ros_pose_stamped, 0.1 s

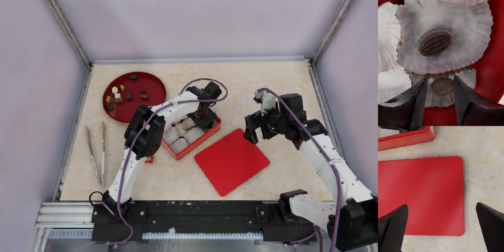R 265 -197 167, 53 46 -71, 54 -83 -14, 88. L 368 -31 22, 24 -5 -97, 61 -77 19, 35. Camera -158 16 959, 49 3 -87, 1 -100 -3
right_pose: {position: {x: 0.2655, y: -0.1973, z: 0.1670}, orientation: {x: -0.894, y: -0.234, z: -0.343, w: 0.170}}
right_gripper: {position: 0.0882}
left_pose: {position: {x: 0.3682, y: -0.0308, z: 0.0222}, orientation: {x: 0.934, y: 0.336, z: 0.105, w: 0.064}}
left_gripper: {position: 0.0346}

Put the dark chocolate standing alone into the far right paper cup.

right_pose: {position: {x: 0.2654, y: -0.1972, z: 0.1671}, orientation: {x: -0.894, y: -0.235, z: -0.342, w: 0.171}}
right_gripper: {position: 0.0890}
left_pose: {position: {x: 0.3680, y: -0.0307, z: 0.0402}, orientation: {x: 0.934, y: 0.336, z: 0.107, w: 0.066}}
left_gripper: {position: 0.0336}
